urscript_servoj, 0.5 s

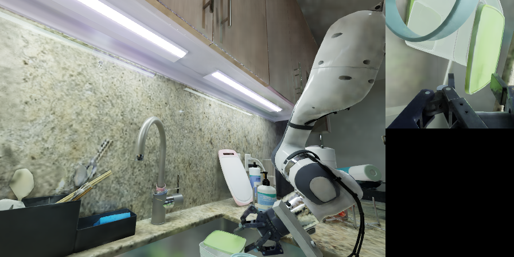R joints 14 41 -24 -121 140 136 -61, 651 -53 -20, 77 26 -58, 55 20 81, 50. Camera 409 455 230, 67 -72 18, -74 -67 4
servoj([0.2529, 0.7170, -0.4111, -2.1033, 2.4424, 2.3785, -1.0614])
rq_move(111)

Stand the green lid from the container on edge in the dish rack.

servoj([0.2542, 0.7206, -0.4076, -2.0929, 2.4340, 2.3991, -1.0280])
rq_move(109)
